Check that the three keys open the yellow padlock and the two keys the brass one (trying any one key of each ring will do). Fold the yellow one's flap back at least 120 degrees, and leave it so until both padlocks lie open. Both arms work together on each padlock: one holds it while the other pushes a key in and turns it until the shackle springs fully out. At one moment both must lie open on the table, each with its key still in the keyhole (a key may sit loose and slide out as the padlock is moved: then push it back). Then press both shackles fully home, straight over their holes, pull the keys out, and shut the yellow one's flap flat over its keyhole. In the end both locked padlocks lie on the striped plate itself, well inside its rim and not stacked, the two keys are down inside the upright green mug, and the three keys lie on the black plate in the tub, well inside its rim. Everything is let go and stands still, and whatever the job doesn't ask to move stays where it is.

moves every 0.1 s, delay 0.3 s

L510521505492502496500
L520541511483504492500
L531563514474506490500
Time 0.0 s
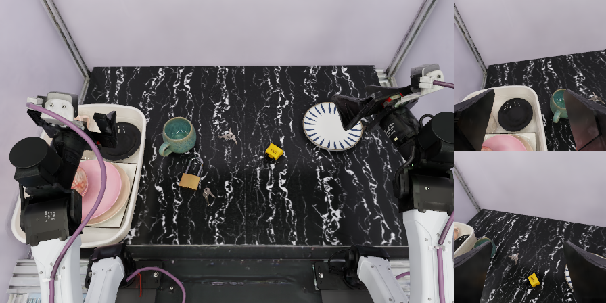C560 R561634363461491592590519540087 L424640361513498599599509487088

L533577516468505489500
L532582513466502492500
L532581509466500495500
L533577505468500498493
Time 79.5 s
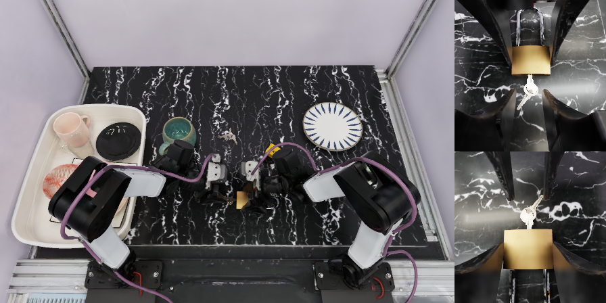C560 R504737346413549504508506600057 L495729347590544492492499400035

R503504498 L504520500499497502500
R503504498 L503519500499497502500
R503504498 L501516498499497503500
R502504498 L500515497499497503500
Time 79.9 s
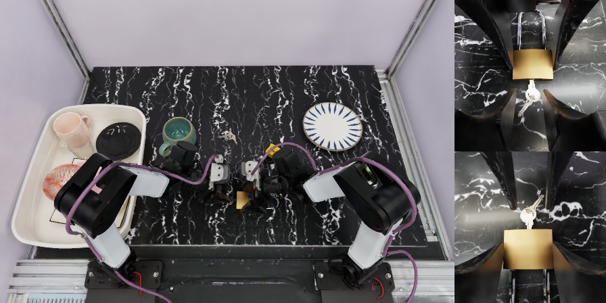C560 R504737346413549504508506600057 L497731347590543493492500400035

R502504497 L500514496499498503500
R502504497 L499514496498498503500
R503504498 L498514495498498503500
R503504498 L498513495498498503500
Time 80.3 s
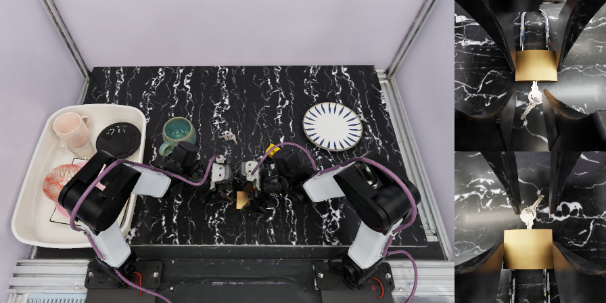C560 R504737346413549504508506600057 L498732348590543494492501400035

R503504498 L498510496498498503500
R503504498 L499506498
R503504498 L499502500
R502504498
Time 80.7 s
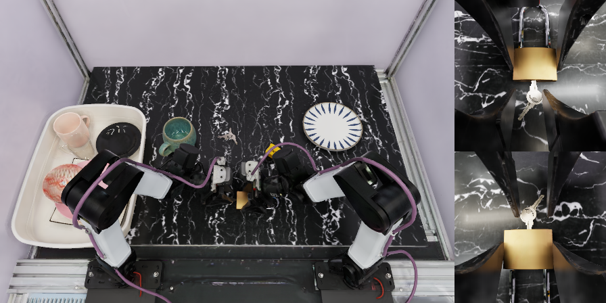C560 R504737346413549504508506600057 L498734347589544494494500400035

R502504497
R502504497
R503504498 L500501497
R503504498 L500502495
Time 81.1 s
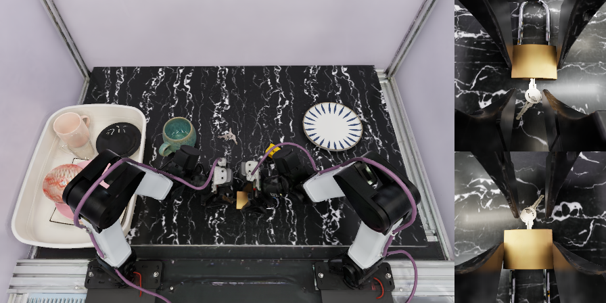C560 R504737346413549504508506600057 L498735347589545495495499400035

R503504498 L501502496
R502504497 L501500498
R503504498 L502498500501500499466
R503504498 L501498501501500499466
R503504498 L501499500501500499478
R502504497 L501499500501501499483
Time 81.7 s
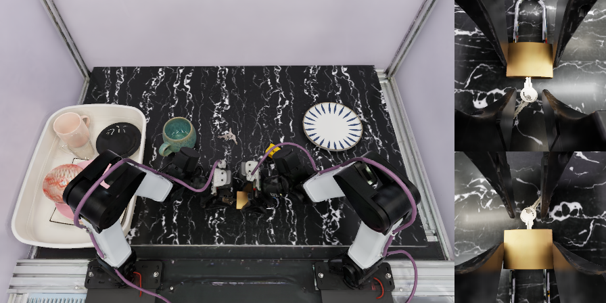C560 R504737346413549504508506600057 L498736346589546495495498400029

R502504497 L501499500500501500483
R503504498 L501499500500501500483
R503504498
R503504498
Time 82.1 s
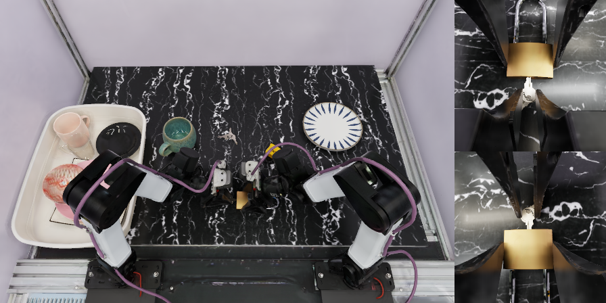C560 R504737346413549504508506600057 L498736346589545495495499400018

R502504497
R503504498
R503504498
R503504498
R502504497
R502504497
R503504498
R503504498
R503504498
R502504497 L503499500
R503504498 L506499500
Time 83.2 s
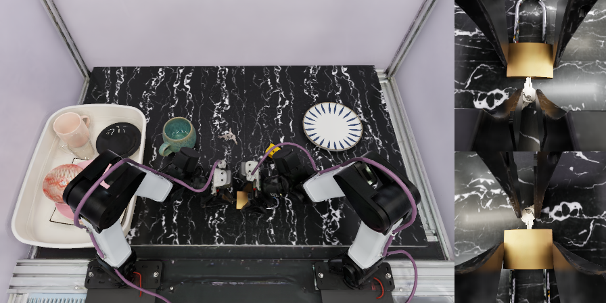C560 R504737346413549504508506600057 L498736346589546495495499400018

R503504498 L508499500
R503504498 L510499500
R502504497 L509499500
R502504497 L509499501
R502504498 L508499501
R503504498 L508499501
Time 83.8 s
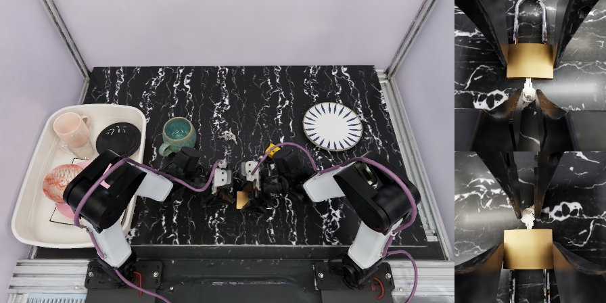C560 R504737346413549504508506600057 L498736346589546494494499400018

R503504498 L508499501
R503504498 L507499500
R503504498 L507499500
R502504498 L507499501
R502504497 L506499501
R502504497 L506499501
R503504498 L506499501
R503504498 L507498500500497499490
R503504498 L509496500500494499490
R503504498 L508496500501496499490
R503504498497501499490 L508496501501500499490
R502504499497502498490 L507496501502503498490
R502504498497502498490 L507496501502505498490
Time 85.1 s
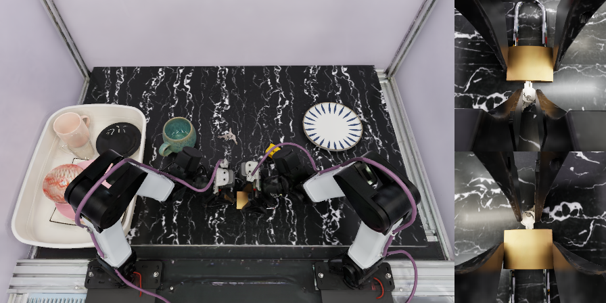C560 R504737346413549503507505600057 L499736346589546494495497400018

R502504498497502498490 L507496500502503498490
R502504499497502498490 L506496500502500498490
R502504499497502498490 L506496500502499498490
R502504499497502498490 L506496500502499498490
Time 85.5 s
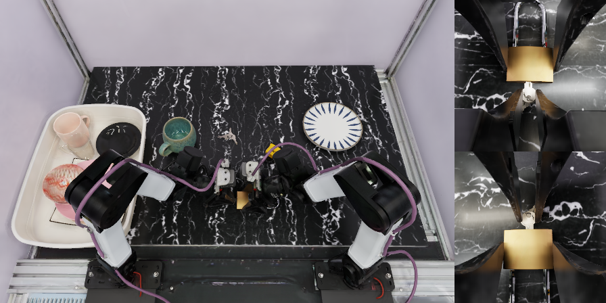C560 R504737346413549503507505600057 L499736346588547494495497400018

R503504499497502498490 L506496500502499498490
R502504499497502498490 L505496500502499498490
R502504499497502498490 L505496500502499498490
R502504499497502498490 L505496500502500498490
R502504499497502498490 L505496500502500498490
R502504499497502498490 L505496500502500498490
R502503499498502499490 L503498500
R501501499499501499490 L501499499501500499490
R501502499 L502499499
R501501499 L502499499
R501502499 L502499499501500499514
R501502499 L502499499501500499513
R501501499 L502499499501500499512
R501502499
R501502499 L497500503
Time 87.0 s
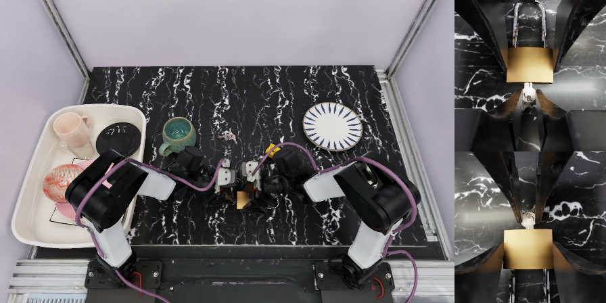C560 R504737346413549503507505600057 L500736346588547493494497400024

R501502499 L496501502
R501502499 L496502501
R501502499498501499515 L496502500
R501502499498501499515 L497502500
